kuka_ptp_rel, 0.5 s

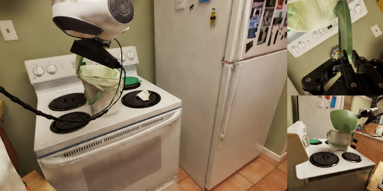R joints -9 -36 -6 -142 74 104 -72, 441 117 379, 36 89 -30, -71 46 53, 17. Camera 5 -461 457, 73 54 -43, 57 -82 -5

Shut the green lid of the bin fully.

PTP_REL {A1 0.42, A2 15.15, A3 -4.46, A4 6.17, A5 3.05, A6 -8.65, A7 9.16}
GRIP(0.0)
